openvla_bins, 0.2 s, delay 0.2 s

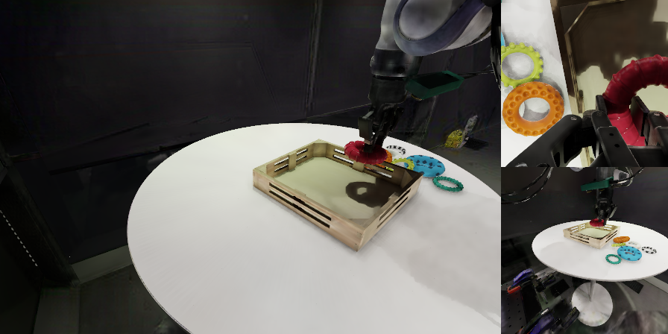R 304 -51 594, 3 87 50, -85 28 -44, 28. Camera 369, -4 -87 -49

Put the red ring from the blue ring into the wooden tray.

111 140 129 129 128 128 0
